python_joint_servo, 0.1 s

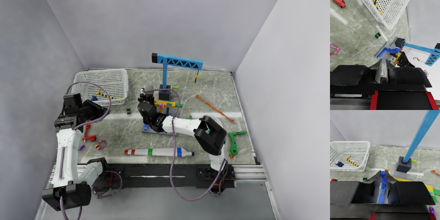R joints 60 111 75 24 51 11, 375 83 201, 98 14 -13, 14 -99 -2, 14. L joints 10 55 59 -51 17 -53, 260 274 235, 69 -19 -70, 56 -48 68, 14. Camera -150 -2 952, 50 -2 -86, 0 -100 2
right.servo_j([1.039, 1.941, 1.314, 0.424, 0.889, 0.184])
right.gripper.move(0.014)
left.servo_j([0.174, 0.959, 1.036, -0.894, 0.303, -0.933])
left.gripper.move(0.014)

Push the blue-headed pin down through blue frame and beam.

right.servo_j([1.039, 1.975, 1.311, 0.428, 0.880, 0.178])
right.gripper.move(0.000)
left.gripper.move(0.013)
